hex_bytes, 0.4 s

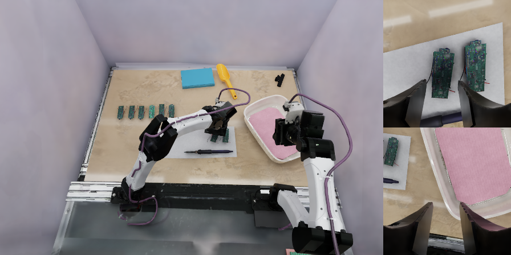R 339 765 376, -10 72 68, 99 0 14, 39. L 101 932 476, 13 90 41, 97 -3 -23, 46. Camera 977, -2 88 48, 100 2 0

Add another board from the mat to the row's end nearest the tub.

8008008008008008008B48097FC7FF8008008007A3
